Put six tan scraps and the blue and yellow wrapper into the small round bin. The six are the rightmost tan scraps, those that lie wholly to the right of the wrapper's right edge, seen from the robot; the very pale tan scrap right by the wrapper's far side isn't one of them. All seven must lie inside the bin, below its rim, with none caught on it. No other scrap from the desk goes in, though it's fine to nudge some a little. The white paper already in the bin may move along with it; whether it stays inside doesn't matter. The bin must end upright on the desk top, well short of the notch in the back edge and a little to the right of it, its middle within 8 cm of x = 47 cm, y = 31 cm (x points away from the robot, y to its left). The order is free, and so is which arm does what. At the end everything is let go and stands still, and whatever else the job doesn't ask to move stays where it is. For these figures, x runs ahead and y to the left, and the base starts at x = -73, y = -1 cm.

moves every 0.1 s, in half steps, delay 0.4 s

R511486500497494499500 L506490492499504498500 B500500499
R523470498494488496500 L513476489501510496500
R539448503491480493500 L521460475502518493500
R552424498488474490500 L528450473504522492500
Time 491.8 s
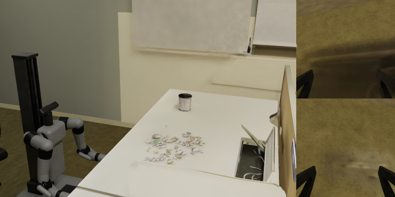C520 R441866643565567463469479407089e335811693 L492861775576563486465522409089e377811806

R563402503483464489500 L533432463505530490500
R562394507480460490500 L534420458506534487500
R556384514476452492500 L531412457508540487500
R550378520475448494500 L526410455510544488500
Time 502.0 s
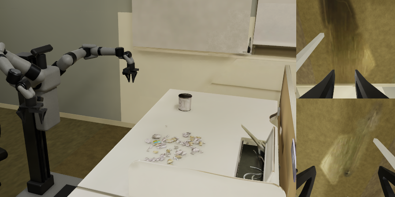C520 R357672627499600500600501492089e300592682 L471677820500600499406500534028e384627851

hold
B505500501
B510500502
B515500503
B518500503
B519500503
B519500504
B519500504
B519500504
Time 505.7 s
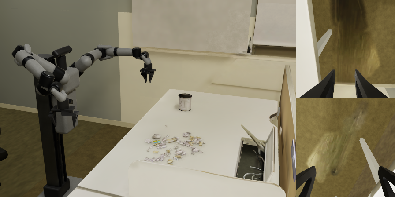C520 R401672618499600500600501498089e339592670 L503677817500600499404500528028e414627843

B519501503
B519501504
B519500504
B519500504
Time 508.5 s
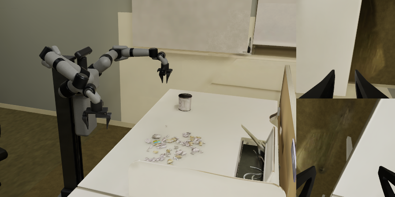C520 R442672611499600500600501503089e378592660 L533677816500600499403500523028e443627837

B519500504
B520501504
B520501504
B520501504
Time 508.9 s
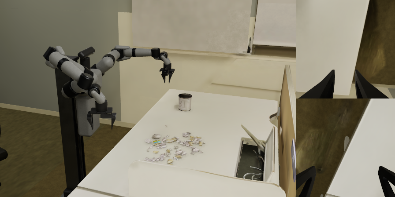C520 R448672611499600500600501504089e383592659 L537677816500600499402500522028e447627836

B519501504
B519501504
B519501503
B519501504
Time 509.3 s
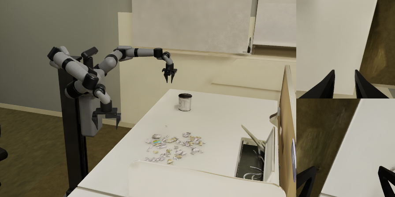C520 R455672610499600500600501505089e389592657 L542677816500600499402500521028e451627835

B519501504
B519500504
B519500504
B519500504
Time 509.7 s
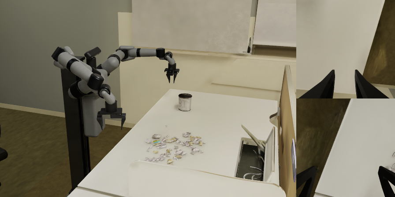C520 R460672609499600500600501506089e394592656 L546677816500600499402500520028e455627835

B520501504
B520501504
B520501504
B519501503
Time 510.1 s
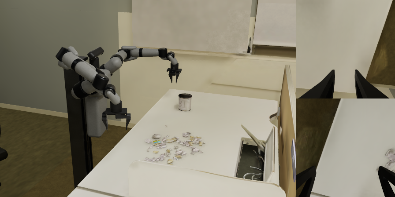C520 R466672609499600500600501506089e401592655 L550677816500600499402500519028e460627834

B519501503
B519501504
B519501504
B519500504
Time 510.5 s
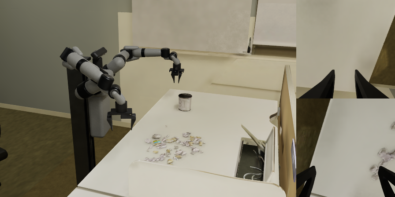C520 R473672608499600500600501507089e406592654 L555677817500600499402500519028e464627834

B519500504
B519500504
B519501504
B520501504
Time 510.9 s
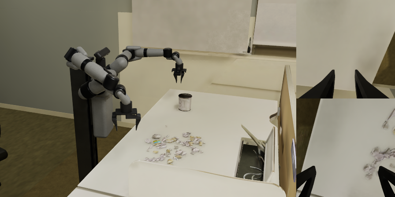C520 R478672608499600500600501508089e411592653 L558677817500600499402500518028e467627833

B520501503
B520501503
B519501504
B519501504
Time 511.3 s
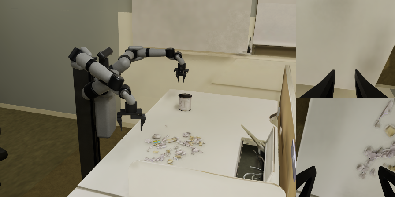C520 R484672607499600500600501509089e417592652 L563677817500600499401500517028e472627832

B519500504
B519500504
B519500504
B519501504
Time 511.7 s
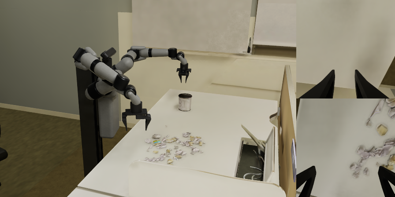C520 R490672607499600500600501510089e423592651 L568677817500600499401500516028e476627832

B519501504
B520501504
B520501503
B520501503
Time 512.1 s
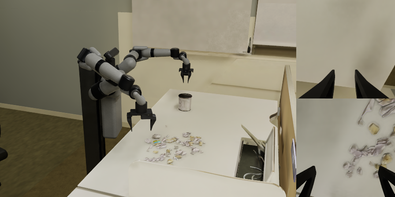C520 R496672607499600500599501510089e428592650 L572677818500600499401500515028e480627832

B520500504
B519500504
B519500504
B519501504
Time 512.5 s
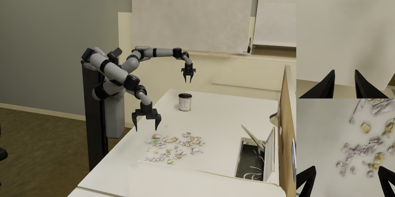C520 R501672607499600500599501511089e433592650 L575677818500600499401500515028e484627831

B519501504
B519501504
B519501504
B519501504
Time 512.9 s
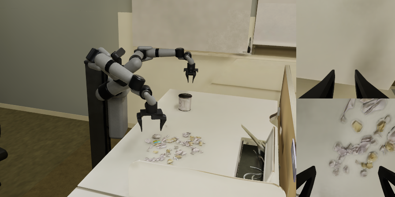C520 R507672606499600500599501512089e439592649 L580677818500600499401500514028e488627831

B519501504
B520500503
B520500504
B520500504
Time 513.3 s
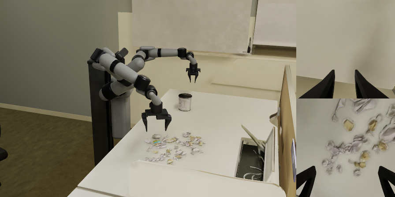C520 R514672606499600500599501513089e445592648 L584677819500600499401500513028e493627830

B519501504
B514501502
B509501501
hold
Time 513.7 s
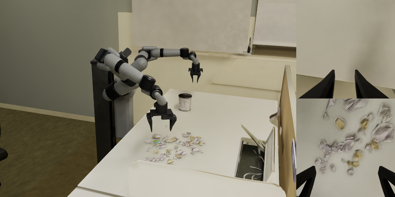C520 R519672606499600500599501514089e450592647 L588677819500600499401500512028e497627830

hold
hold
hold
R497510504500492500460
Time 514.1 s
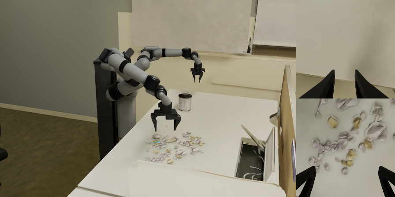C520 R524672606499600500599501514089e454592647 L592677819500600499401500512028e500627830

R491520507502484500460
R482540516502468500464
R476554521502456500484
R475562527502448500500
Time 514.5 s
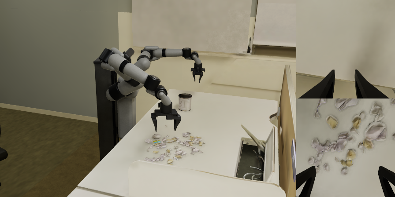C520 R524672606500600499599500515082e455592647 L592677819500600499401500512028e500627830

R477562529502446500500
R477558529502448500500
R481554528502452500500
R485542524502460500500
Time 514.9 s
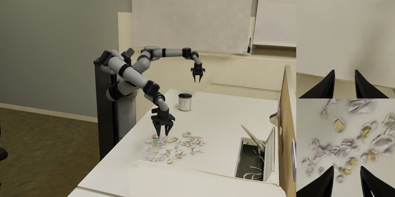C520 R519683608499600499591501542038e454595644 L592677819500600499401500512028e500627830

R489534522504466498500
R492522513502476498500
R493514511502484500500
R499504508502492500500
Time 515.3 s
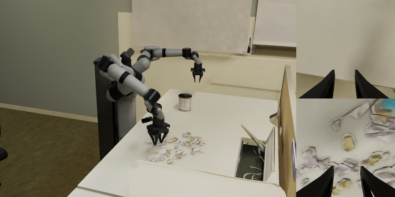C520 R515694612499600499574502567038e453599640 L592677819500600499401500512028e500627830

R499500506
R500498504
R498498504
R498498504
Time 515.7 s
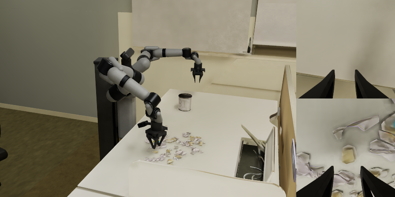C520 R513699614500600500563500577038e453601638 L592677819500600499401500512028e500627830

R498498504
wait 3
R500504504
R499508508
R499516506
R500520500
R502514498
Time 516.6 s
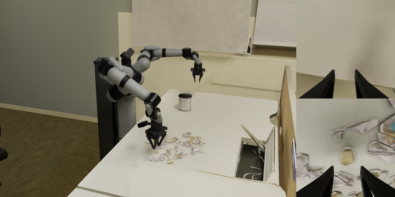C520 R513699615499600500563500578038e453602638 L592677819500600499401500512028e500627830

R502512500
R502514498
R500516498
R500516498
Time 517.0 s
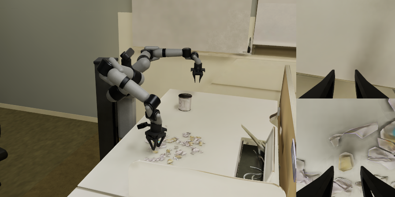C520 R513701616499600501563500578038e453602638 L592677819500600499401500512028e500627830

R500516498
R500514498
R500508498
R502504498
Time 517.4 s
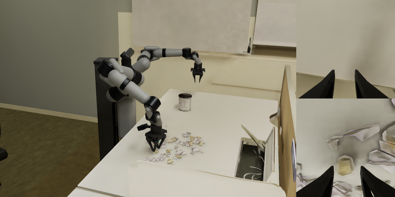C520 R513704616499600501563500578038e454603637 L592677819500600499401500512028e500627830

R500504498
R500502498498500500495
R500502498498500500495
R500502496498500500490
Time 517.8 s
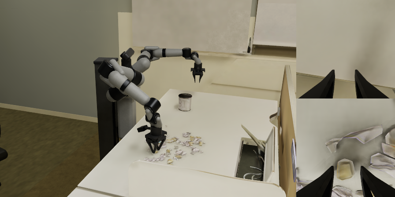C520 R513706616499600501563500578038e454604636 L592677819500600499401500512028e500627830

R500500496498500500490
R500500498500500500490
R500498498500500500490
R500498498500500500495
R500498500500500500495
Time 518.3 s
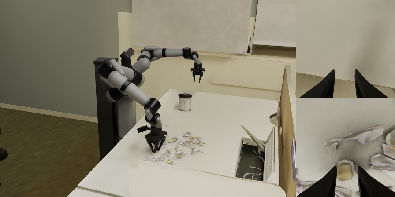C520 R513706616499600500562500578025e454604636 L592677819500600499401500512028e500627830

R500498500500500500495
R500498500500500500505
hold
hold
